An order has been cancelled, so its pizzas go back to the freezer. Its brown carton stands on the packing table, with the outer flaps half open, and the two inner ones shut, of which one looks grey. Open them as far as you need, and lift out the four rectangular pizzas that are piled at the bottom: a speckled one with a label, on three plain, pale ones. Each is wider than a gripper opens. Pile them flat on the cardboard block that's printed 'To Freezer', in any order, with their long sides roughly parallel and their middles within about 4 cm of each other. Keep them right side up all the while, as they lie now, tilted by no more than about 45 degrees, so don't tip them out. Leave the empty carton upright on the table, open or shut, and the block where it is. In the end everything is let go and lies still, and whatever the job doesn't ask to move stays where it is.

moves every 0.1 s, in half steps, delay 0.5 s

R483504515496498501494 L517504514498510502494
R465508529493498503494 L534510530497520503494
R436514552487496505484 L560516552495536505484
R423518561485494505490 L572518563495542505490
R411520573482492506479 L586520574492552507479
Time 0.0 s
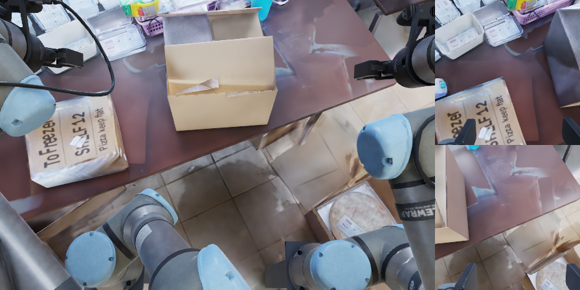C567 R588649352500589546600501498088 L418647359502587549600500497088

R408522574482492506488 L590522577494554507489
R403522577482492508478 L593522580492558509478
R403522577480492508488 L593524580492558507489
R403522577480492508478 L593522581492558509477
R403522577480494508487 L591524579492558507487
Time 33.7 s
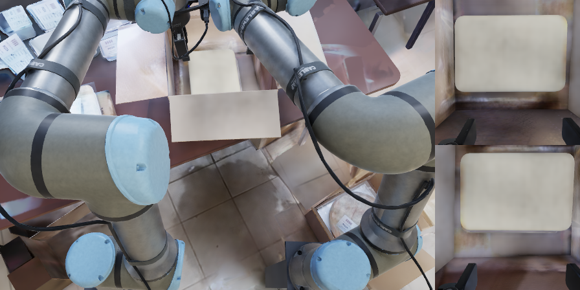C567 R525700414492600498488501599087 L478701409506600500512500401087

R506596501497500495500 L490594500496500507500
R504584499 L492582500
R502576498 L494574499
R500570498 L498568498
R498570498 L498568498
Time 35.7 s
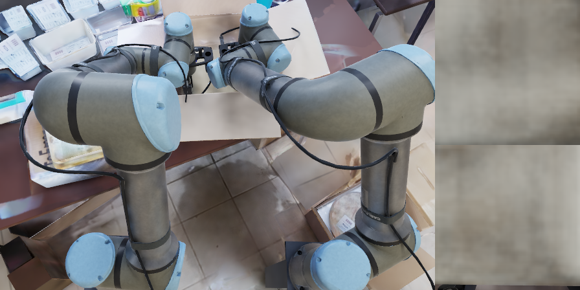C567 R523750414491600496488503599087 L478750409505600498512498401087

R495504497 L506502499
R495504497 L504502499
R495504497 L504502499
R493502496 L506500499
R493500496 L508498500
R492490498 L508488500
R492482498 L508480500
R490474500 L508472502501500496500
R490472500 L509472504
R492480500 L509480504
R492490500 L507490504
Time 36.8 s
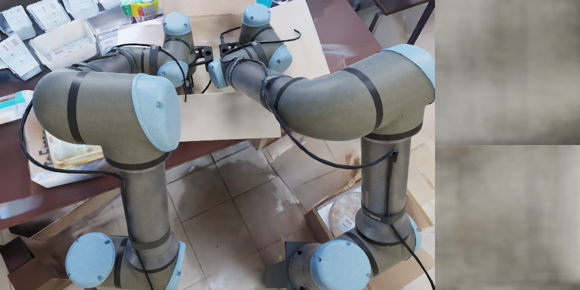C567 R523750414490599496488503599087 L478750408506600498512497401087

R492496500 L508496502
R492496500 L508496502
R492496500 L508496502
R492496500 L508496502
R492496500 L508496502
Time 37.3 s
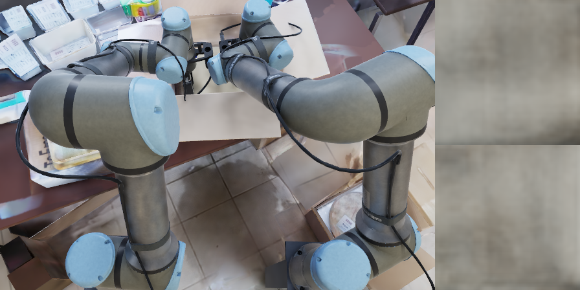C567 R523746414490599495489503599087 L479746409507600498512497401087

R492498500 L508496502
R490486500501500504500 L508486502
R490474500 L510474502
R490460500501500506500 L509460504503502497500
R490456500 L511456504
R489442502499500506500 L511442504501502494500
R489434502499500506500 L509434504501500494500
R489426502500500508500 L511426504502500492500
R491426502501500506500 L509428504502500492500
R491422502501500506500 L511424504501500494500
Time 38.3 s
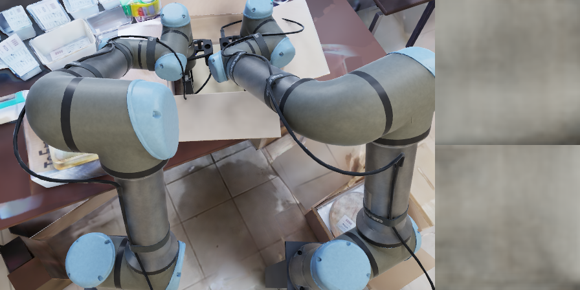C567 R523741414489599496489503599087 L479741409508600498511498401087

R491422502 L509422504501500494500
R491416502499498506500 L512418503
R491414502 L512414503
R491410502 L509412504501500494500
R491410502 L509412504
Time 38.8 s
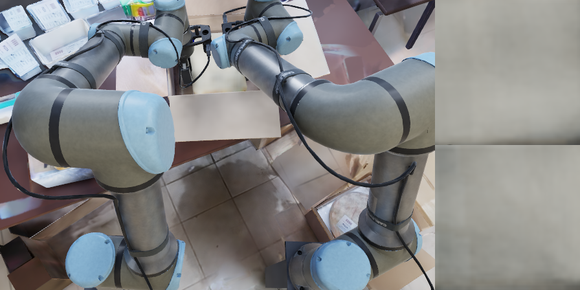C567 R523726414486599495489503599087 L479726409512599499512497401087

R491410502501500504500 L509412504501500494500
R491412502 L509410504
R492424500 L510424502501502496500
R492436500 L510436502
R492464498 L510464502
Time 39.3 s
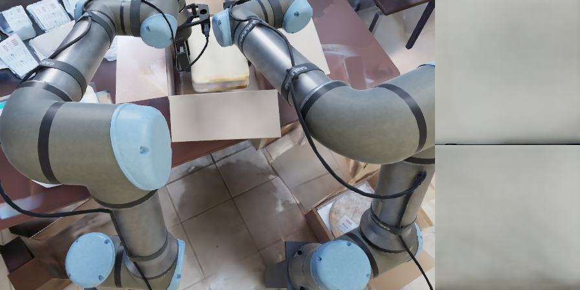C567 R523707415484599494489504599087 L480707410514599499512497401087

R492482500 L510482502
R492496498 L508498500
R490496498 L508498500
R490498498 L508498500
R490498498 L508498500
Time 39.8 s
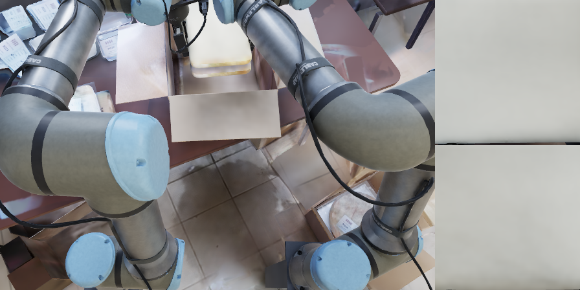C567 R523691415483598495489503599087 L480691410515599499511497401087

R490498498 L508498500
R490496498 L508498500
R468498489499498504500 L486498489501498496500
R445498478499496504500 L464498476
R413498465501494504500 L433496459500494498500
R401496458502492502500 L420496452502494500500
R387498453502492502500 L407496445502492500500
R385498453500492502500 L407498445502494500500
R385498453500492502500 L407498445500492498500
R385498453500492502500 L407498445500494498500
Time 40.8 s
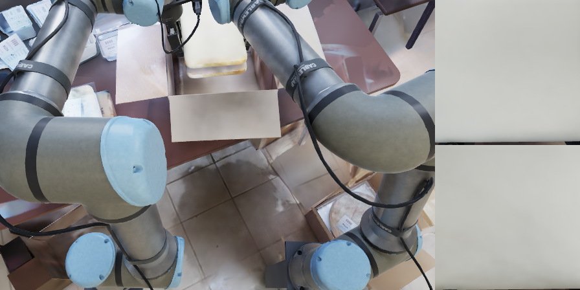C567 R516691412482598494487503599087 L473691407516599499513497401087

R385498453501492504500 L406498445500492498500
R385498453501492504500 L407498445500494500500
R385498453499490504500 L407498445500492500500
R384500450500490502500 L407498445500494500500
R384500450500492502500 L406498445500492498500
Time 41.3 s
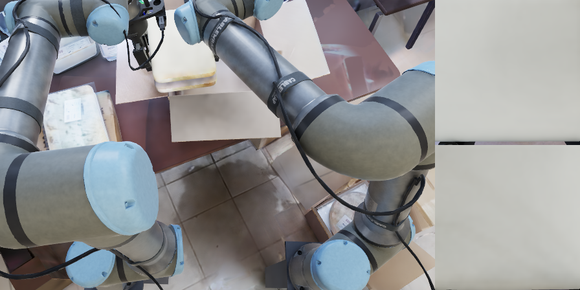C567 R493691402482598494481503598087 L450691394515599501520498402087

R384500450500492502500 L406500445500494498500
R386500451500492502500 L407500445500492498500
R386498451500490502500 L408500443500494500500
R386498449500492502500 L408498443500492500500
R384498450499492504500 L406500445500494500500
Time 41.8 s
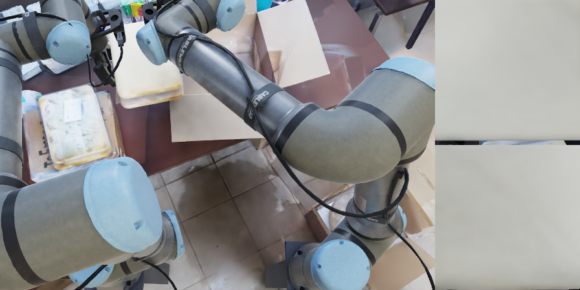C567 R469691392482598493475502597087 L427691381514599502525498403087

R386500449499492504500 L407500445500492498500
R386500449499492504500 L406502445500494498500
R386502449500492502500 L406504445500492498500
R388506449500492502500 L406508445500494500500
R401524456500492502500 L418522452500494500500
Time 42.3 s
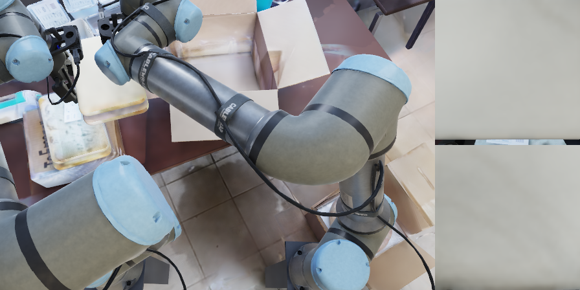C567 R445691382482598492470502595087 L404690368513599503531499405087

R412538461499492504500 L429536458500496502500
R442560473499496504500 L458556475
R463572482497498505500 L477568485498498502500
R484578490 L497574495496500501500
R489576494 L500572498
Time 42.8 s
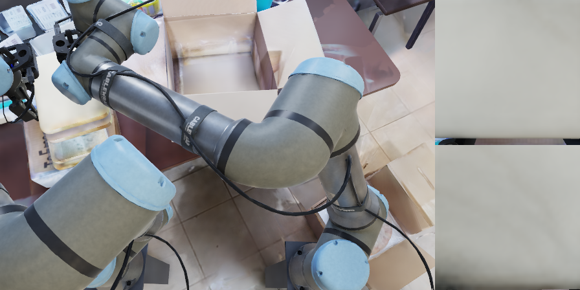C567 R422693371481598491464502593087 L382692356513599504537499407087

R495558495498498502500 L504556501
R495542495 L506542501
R495530495 L506530501
R495528495 L506528501
R495518495 L506518501
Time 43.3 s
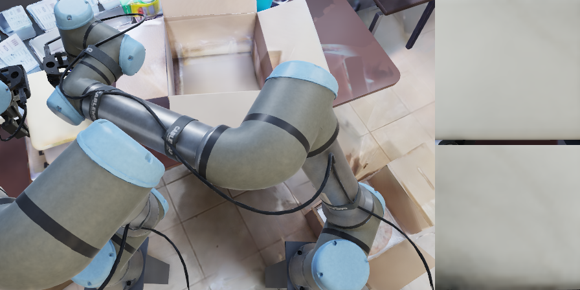C567 R414708368479597489462502593087 L375706352510599503538499408087

R495510495 L506510501
R495506495 L506504501
R495504495 L506504501
R495504495 L506504501
R495504495 L506504501
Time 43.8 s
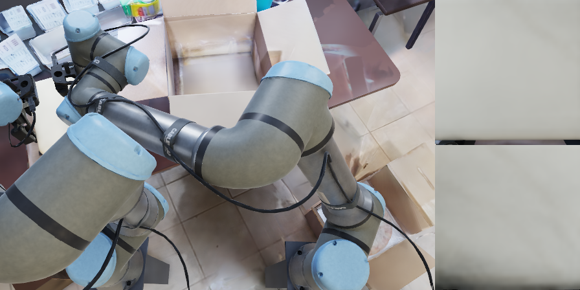C567 R414715368479597489462502592087 L375712352510599503538499408087

R495504495 L506504501
R495504495 L506504501
R504504499500500498500 L497502497
R512504503503500495500 L489502494
R519500506504500491500 L481496492
R521492507504500491500 L479490491
R515466505 L485464495
R510444502500500502500 L491446496
R505416503 L492416498
R507406504496500507500 L491406496
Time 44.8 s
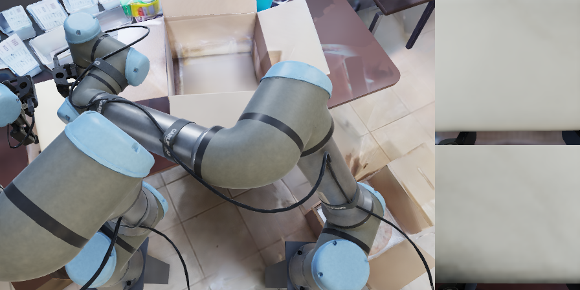C567 R416716369482598490462502592087 L374713351511599503538498407087

R505400503497500505500 L489400496
R507404504496500507500 L491404496
R506422501 L493422496
R505440503 L494440499
R502468500 L496470499
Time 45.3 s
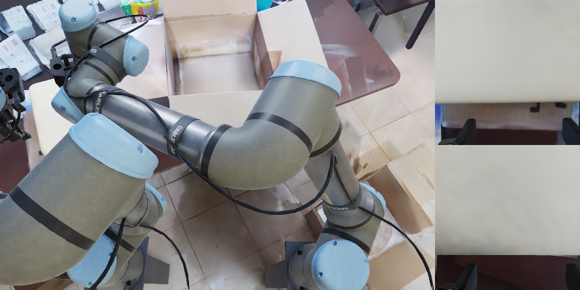C567 R418703370482598490462502592087 L371699350511599503538498407087

R502486500 L498486500
hold
hold
hold
hold
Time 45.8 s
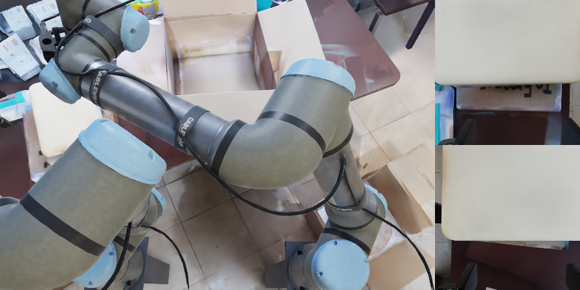C567 R420686370479597488462503592087 L370683350511599503538498407087

hold
hold
hold
hold
hold
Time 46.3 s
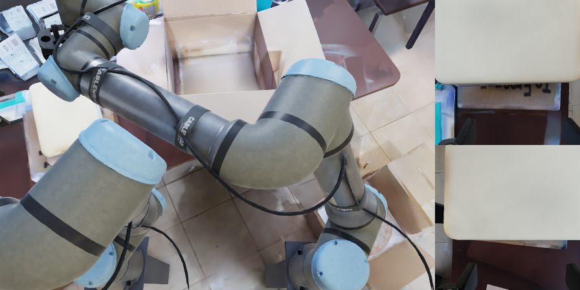C567 R420686370479597488462503592087 L370683349511599503538498407087

hold
hold
hold
hold
hold
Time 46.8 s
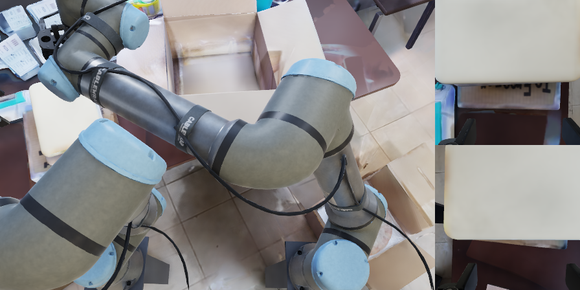C567 R420686370479597488462503592087 L369682349511599502538498407087

done
